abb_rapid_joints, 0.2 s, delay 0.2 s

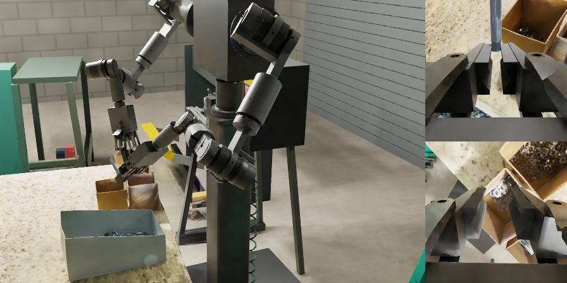R joints 136 -91 -113 -83 38 111 18, 410 -64 198, -8 23 -97, 61 -76 -23, 24. L joints 55 66 -6 -112 7 59 -52, 473 80 202, 47 -55 -69, -86 -48 -19, 8. Torso joints 212. Base. Camera 758 1610 889, -35 -87 -34, -93 37 0
T_ROB_R: MoveAbsJ [135.5,-91.5,-112.9,-83.4,38.3,111.4,17.8], vmax, fine, tool0;
T_ROB_R: g_MoveTo 24.0;
T_ROB_L: MoveAbsJ [55.3,65.6,-5.5,-112.5,7.2,59.2,-52.1], vmax, fine, tool0;
T_ROB_L: g_MoveTo 8.0;
Set_torso [212.4];
Set_base [0.0,0.0,0.0];

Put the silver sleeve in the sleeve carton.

T_ROB_R: MoveAbsJ [137.9,-85.7,-98.4,-73.8,54.7,106.1,4.1], vmax, fine, tool0;
T_ROB_R: g_MoveTo 23.2;
T_ROB_L: g_MoveTo 0.0;
